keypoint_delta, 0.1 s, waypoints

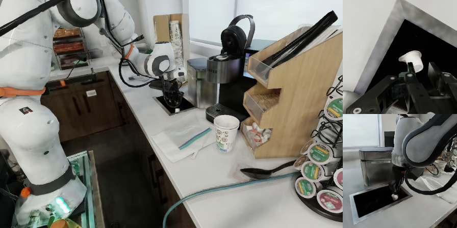R -18 461 918, 10 99 11, -78 2 63, 27. Camera 482, -4 49 87, 100 8 0

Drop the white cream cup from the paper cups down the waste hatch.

R505506507514500494485498520
